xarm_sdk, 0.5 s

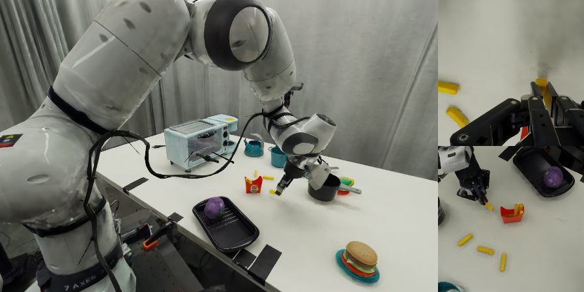R 635 6 42, -2 36 -93, -98 -21 -6, 10. Camera 25 -382 513, 57 73 -37, 78 -62 -1
arm.set_servo_cartesian([634.5, 6.1, 42.2, -176.5, 20.8, -76.7])
arm.set_gripper_position(101)

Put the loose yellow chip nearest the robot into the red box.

arm.set_servo_cartesian([628.8, 8.6, 128.9, -171.3, -3.2, -70.0])
arm.set_gripper_position(3)
